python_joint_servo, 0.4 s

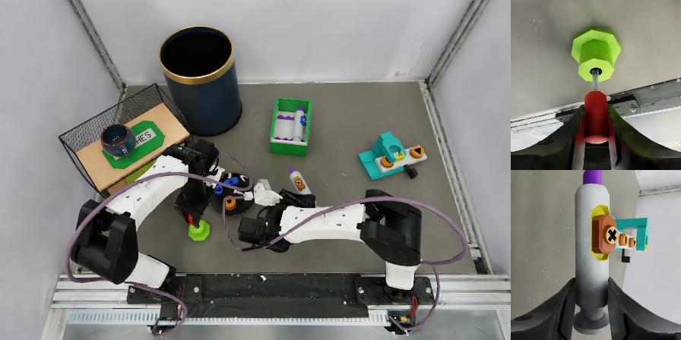R joints 74 107 68 -59 69 30, 218 -80 118, 87 -30 -39, 22 -46 86, 32. L joints -25 83 58 -68 0 0, 172 230 96, -6 2 -100, -42 -91 0, 22. Camera -157 31 965, 48 3 -87, 1 -100 -3
right.servo_j([1.297, 1.872, 1.193, -1.036, 1.196, 0.529])
right.gripper.move(0.032)
left.servo_j([-0.443, 1.450, 1.015, -1.195, -0.006, -0.005])
left.gripper.move(0.022)

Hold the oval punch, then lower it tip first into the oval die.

right.gripper.move(0.000)
left.servo_j([-0.442, 1.462, 0.997, -1.174, -0.003, -0.004])
left.gripper.move(0.000)
